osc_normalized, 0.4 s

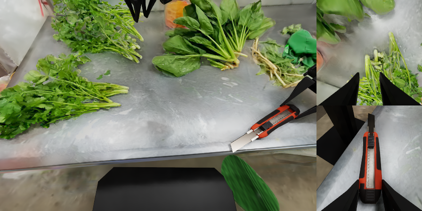R 384 -296 20, -37 65 -67, 87 50 1, 36. L 633 76 107, 7 7 -99, -68 74 0, 33. Base. Camera 220 24 318, 50 1 -86, 1 -100 0

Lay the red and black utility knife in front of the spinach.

[0.000, 0.000, 0.000, 0.000, 0.000, 0.000, 0.38, -0.010, -0.038, 0.114, -0.084, 0.069, 0.008, 0.32, 0.000, 0.000, 0.000]
